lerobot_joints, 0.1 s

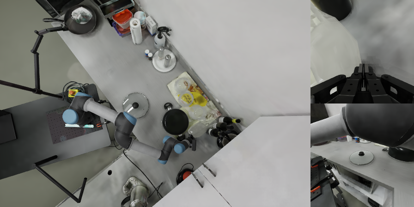R joints -242 -10 30 -140 -67 -14, 665 -766 24, 56 -23 -80, -61 -77 -20, 1. Camera 490 -398 1473, 7 7 -100, 79 -61 1
{"j1.pos": -242.1, "j2.pos": -10.2, "j3.pos": 30.4, "j4.pos": -140.4, "j5.pos": -67.3, "j6.pos": -14.0, "grip.pos": 1}

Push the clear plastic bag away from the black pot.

{"j1.pos": -242.0, "j2.pos": -10.5, "j3.pos": 30.4, "j4.pos": -138.4, "j5.pos": -67.9, "j6.pos": -14.0, "grip.pos": 0}
